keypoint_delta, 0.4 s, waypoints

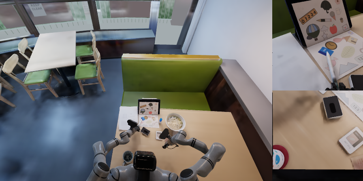R 288 1173 351, -13 98 12, 69 0 72, 34. L 50 1249 552, 36 73 58, 85 -1 -52, 10. Camera 1288, 2 76 65, 100 -2 0

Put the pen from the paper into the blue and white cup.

R471519521484496527500494522 L480397404453546447469547434
